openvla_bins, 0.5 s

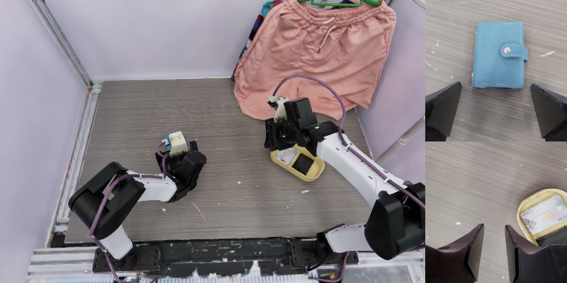R 193 4 870, -33 -5 94, 92 -23 31, 29. L -128 53 961, -30 -55 78, 94 -30 15, 89. Camera 904, -1 -49 -87

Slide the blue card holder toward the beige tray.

128 128 128 128 128 128 78 123 122 139 125 127 127 254
